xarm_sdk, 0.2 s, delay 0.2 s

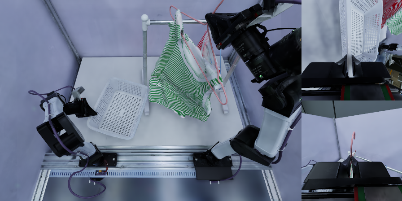R 221 -145 697, 78 53 34, 55 -83 3, 4. L 229 335 134, 45 -63 -63, -24 -77 60, 14. Camera -175 3 951, 51 2 -86, 0 -100 -2
right.set_servo_cartesian([221.1, -145.2, 696.7, 4.4, -70.1, -150.7])
right.set_gripper_position(38)
left.set_servo_cartesian([229.5, 335.4, 133.7, 136.6, -29.8, 7.6])
left.set_gripper_position(136)

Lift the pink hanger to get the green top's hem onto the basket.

right.set_servo_cartesian([220.4, -138.3, 698.0, 5.3, -70.1, -154.4])
right.set_gripper_position(0)
left.set_servo_cartesian([190.1, 267.1, 142.2, 136.7, -28.1, 12.9])
left.set_gripper_position(0)
